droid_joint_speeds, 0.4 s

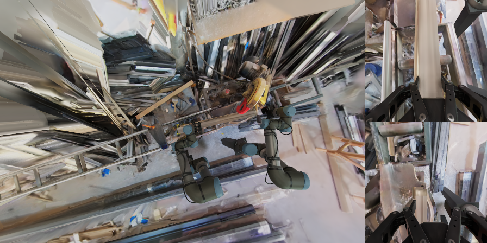R joints -110 -70 -123 -77 93 72, 272 -542 225, 0 2 -100, -100 6 0, 78. L joints -89 -82 -132 -57 72 97, 363 100 124, -3 -34 -94, -100 10 0, 58. Camera 402 226 1525, 4 -1 -100, -31 -95 0

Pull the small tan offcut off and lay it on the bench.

[0.02, -0.14, -0.17, 0.33, -0.05, 0.13, 0.12, -0.05, 0.01, -0.02, 0.03, -0.01, -0.01, 0.79]
